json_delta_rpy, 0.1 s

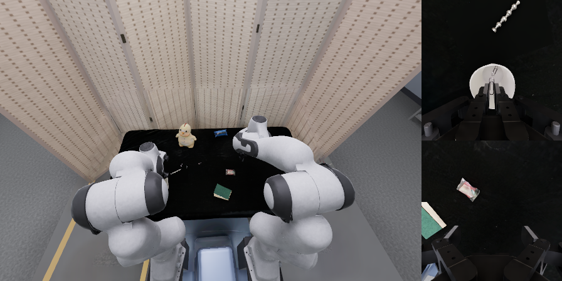R 479 -213 210, 0 0 -100, 53 -85 0, 85. L 376 333 124, -1 1 -100, -27 -96 -1, 7. Camera -120 33 1109, 63 -1 -78, -1 -100 1

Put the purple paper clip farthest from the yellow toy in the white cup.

{"left": {"position": {"x": 0.2, "y": 0.0, "z": -7.1}, "grip": 0.00}}
